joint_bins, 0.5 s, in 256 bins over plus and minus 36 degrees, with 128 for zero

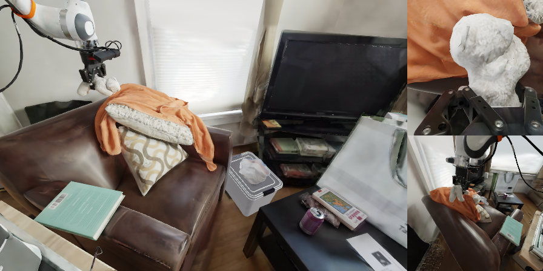R joints 21 32 12 -87 -1 127 -71, 620 397 502, 8 14 -99, -97 -20 -10, 64. Camera 36 -416 752, 80 30 -52, 38 -92 5

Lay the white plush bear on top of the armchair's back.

128 120 141 109 127 135 95 70
